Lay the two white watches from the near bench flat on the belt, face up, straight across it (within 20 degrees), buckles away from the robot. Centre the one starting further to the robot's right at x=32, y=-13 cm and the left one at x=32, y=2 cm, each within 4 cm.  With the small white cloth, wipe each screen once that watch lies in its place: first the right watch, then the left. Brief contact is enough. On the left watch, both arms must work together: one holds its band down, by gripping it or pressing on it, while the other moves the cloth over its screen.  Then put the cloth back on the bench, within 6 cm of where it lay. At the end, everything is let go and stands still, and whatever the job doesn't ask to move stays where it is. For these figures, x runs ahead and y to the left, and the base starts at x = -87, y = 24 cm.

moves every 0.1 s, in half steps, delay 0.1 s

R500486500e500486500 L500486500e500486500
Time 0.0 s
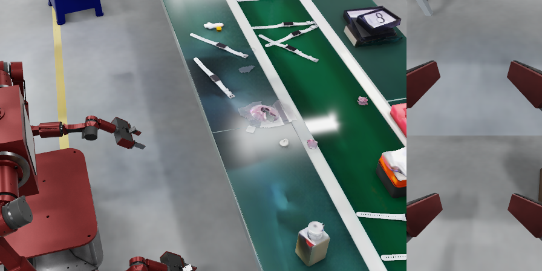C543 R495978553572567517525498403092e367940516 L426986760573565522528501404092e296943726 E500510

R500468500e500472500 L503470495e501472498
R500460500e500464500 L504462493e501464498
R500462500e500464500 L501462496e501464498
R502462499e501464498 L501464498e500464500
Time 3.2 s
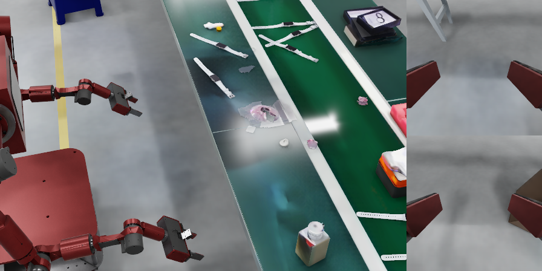C543 R495924553573567517525498403092e367887516 L426932760573565522528502404092e296890726 E500510

R500464500e500464500 L501464498e500464500
R500464500e500464500 L501464498e500464500
R500464500e500464500 L501464498e501464498
R500464500e500464500 L501464496e501464498
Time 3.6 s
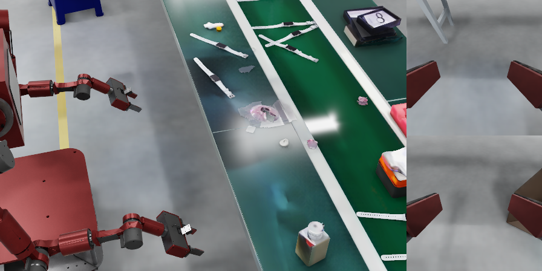C543 R495918553573567517525498403092e367881516 L426925760573565522528502404092e296883726 E500510

R500464500e500464500 L501464496e500464500
R500464500e500464500 L502464499e500464500
R500464500e500464500 L501464498e500464500
R500466500e500464500 L501462498e500466500
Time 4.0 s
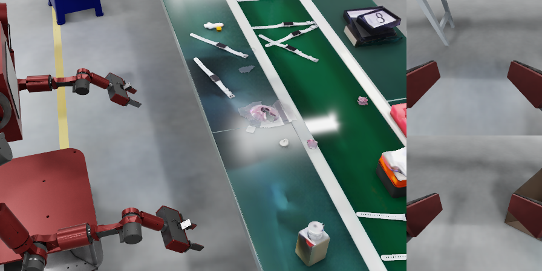C543 R495910553573567517525498403092e367874516 L426918760573565522528502404092e296876726 E500510

R500466500e500466500 L501464498e501466498
R500464500e500464500 L501464498e501464498
R500464500e500464500 L501464498e500464500
R500464500e500464500 L502464499e500464500
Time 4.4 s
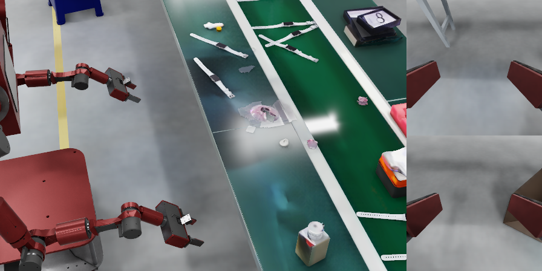C543 R495903553573567517525498403092e367866516 L426910760573565522528502404092e296868726 E500510

R500464500e500464500 L503464497e501464498
R500464500e500464500 L501462498e501464498
R500464500e500464500 L501464498e500466500
R500464500e500466500 L501464498e500466500
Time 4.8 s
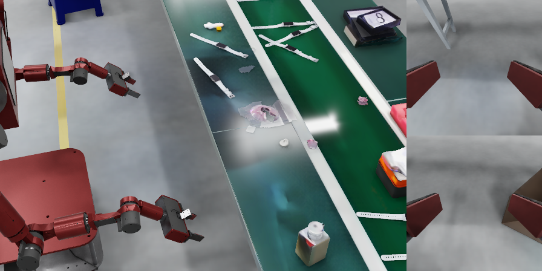C543 R495896553573567517525498403092e367859516 L426903760573565522528502404092e296861726 E500510

R500464500e500464500 L501464498e500464500
R500466500e500464500 L501464498e500464500
R500464500e500464500 L501464498e501464498
R500464500e500464500 L501464498e501464498
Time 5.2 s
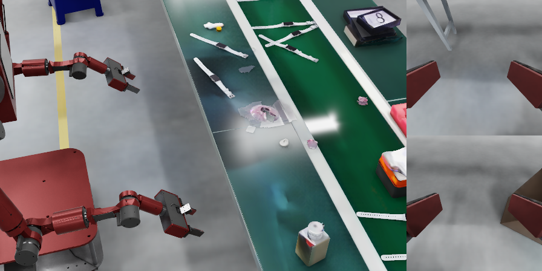C543 R495889553572567517525498403092e367852516 L426897760573565522528502404092e296854726 E500510

R500464500e500464500 L501464498e500464500
R500464500e500464500 L501464498e500464500
R500464500e500466500 L501464498e501466498
R500478500e500480500 L502478499e502480499
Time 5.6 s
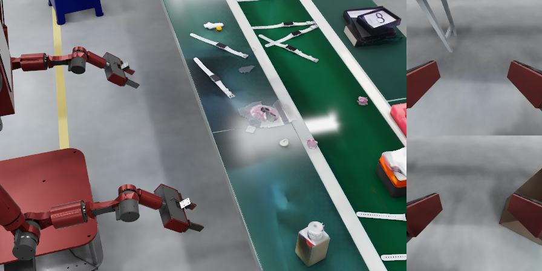C543 R495882553573567517525498403092e367845516 L426889760573565522528502404092e296847726 E500510

R500492500e500492500 L502492499e502492501
Re500498500 Le500498500
Re500498500 Le500498500
Re500498500 Le500498500
L501498496
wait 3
E543658
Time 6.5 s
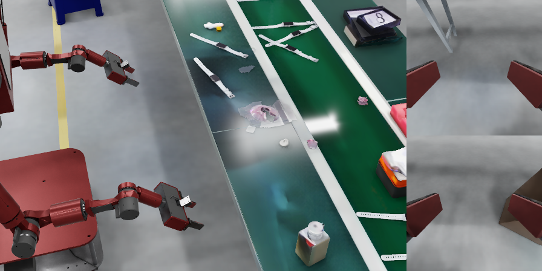C543 R495880553572567517525498403092e367843516 L426888760573565522527502404092e296845726 E501513

E543658
E517615
E501545
E501508
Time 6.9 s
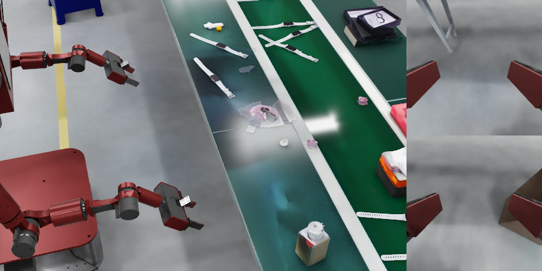C543 R495880553572567517525498403092e367843516 L426888760573565522527502404092e296845726 E508540

hold
hold
R486486492501496498500 L481488509501502498500
R470472483501492498500 L462478518
R450452465503486497500 L433468530499506497500
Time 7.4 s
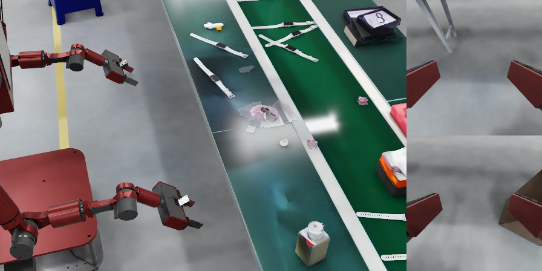C543 R493878552573566519527498404092e365843513 L424886760574564521527501404092e292845729 E508541

R436434457504482495500 L414458537500508496500
R425426448504480495500 L398454545502508496500
R423424447504480495500 L394452548502510496500
R418420442502478495500 L391450549501510494500
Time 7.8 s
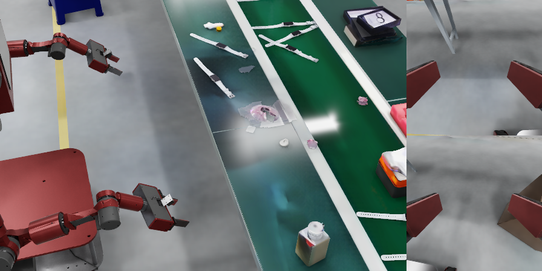C543 R480863543571563531540500408092e356840495 L406877769577562517522500402092e272839741 E508541

R417420444502478495500 L392450547501510494500
R417420444504478495500 L390450546502510496500
R417422444504478495500 L390448546502510496500
R417422444504478495500 L391448544500510496500
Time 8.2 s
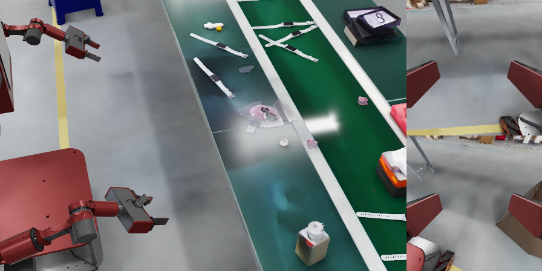C543 R462846532568558545554501416092e344829471 L383865779581558512515500401092e247820756 E508541

R417420446504478495500 L391450544500510496500
R417420444504478495500 L398436543501510494500
R420420443504478495500 L406426540501512494500
R432418435504476495500 L445406526500512504500
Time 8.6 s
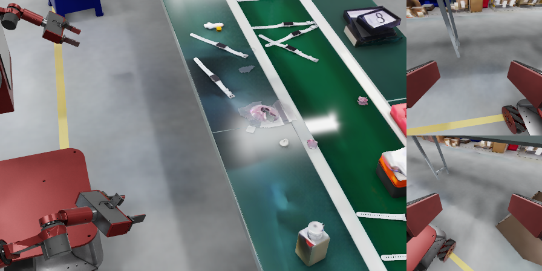C543 R445828520562553558568501426092e330812453 L362851789585552506508499400092e227789769 E508541

R442416427506474496500 L479390513499510513500
R468422423498494505500 L518396493499506517500
R487426420489514515500 L551402479500504520500
R506428413482524521500 L568400469500504520500
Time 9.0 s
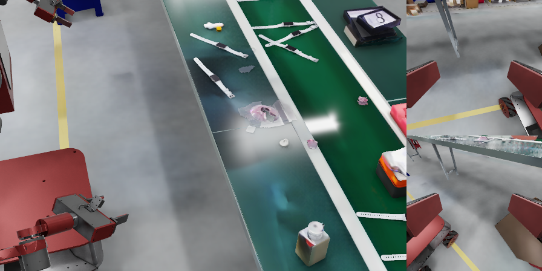C543 R436810504556554563574502433092e323796444 L361828792580559502503499400092e228758783 E508541

R522434411480530526500 L571408457498504519500
R536438413477530527500 L564416439499506517500
R543440416475530526500 L556422426501510518500
R537448440476532525500 L542436424503528512500
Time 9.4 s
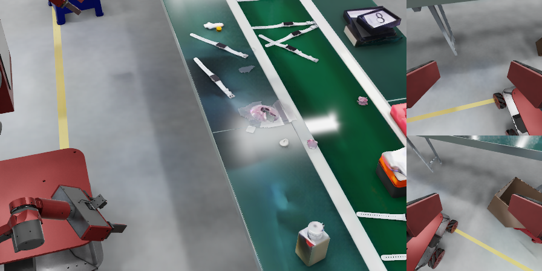C543 R441796486555572542556505417092e333776433 L375809782571570499500499400092e246751796 E508541

R530454465478532525500 L529450423504544506500
R513462525483516519500 L516462422502546505495
R497466577492498509500 L509468419502546505495
R482482608496492505495 L504470410502548505495
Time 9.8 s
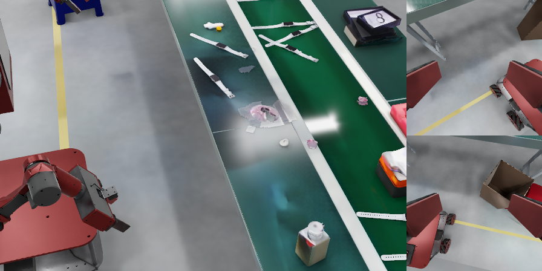C543 R445787481550584522540501408092e348759428 L381800766564575483473501404089e260754803 E508541

R474496620497492503495 L500474404502548505495
R471502623497492501495 L497478401504546506495
R470502620497492501500 L494480402504546506495
R468504624497492501500 L493480399504548506495
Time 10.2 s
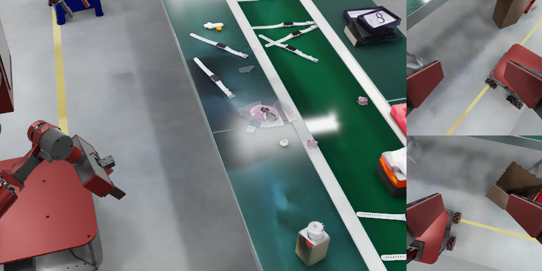C543 R440786505546586523543501410086e362745428 L381795746551578464442501419082e276754808 E508541

R470504624497492501500 L493480401504548506495
R468504624497490501495 L494480408503544503495
R469504622497490501495 L494482417503540503495
R468504624497490501495 L496488439503530503495e579488495
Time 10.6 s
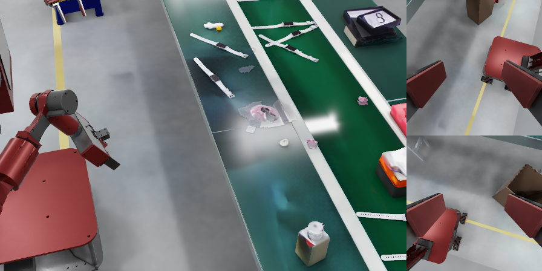C543 R433786535544586525547501412081e386721441 L379790723531581450415500447074e299749810 E508541

R468506625496490500500 L496492459501520503500e557494494
R469506624496490500500 L498498480499510502500
R469504622497492501500 L500500496
R468506625497492501495
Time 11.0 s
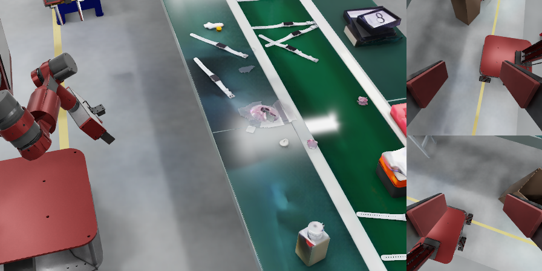C543 R426787561542587526552500414078e409701468 L379789716524582447409499458070e309747809 E508541

R468506625497490501495
R471506607497492501500
R476504592499494502500
R483502565
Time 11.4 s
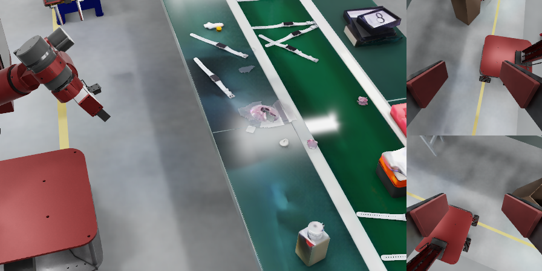C543 R421788585539588527556500417074e421692499 L379789716524582447409499458070e309747809 E508541

R489502541500496500500
R495500517
R498500504
hold
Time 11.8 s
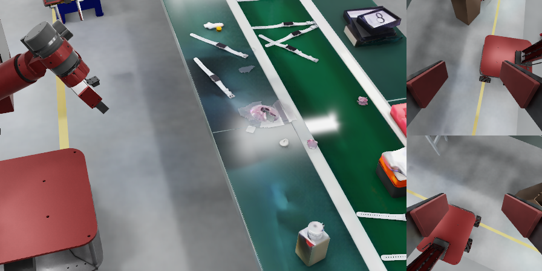C543 R419788593539588528558500418073e423690509 L379789716524582447409499458070e309747809 E508541

hold
B504497501
B508494501
B512491501
B515489501
B517488501
B517488501
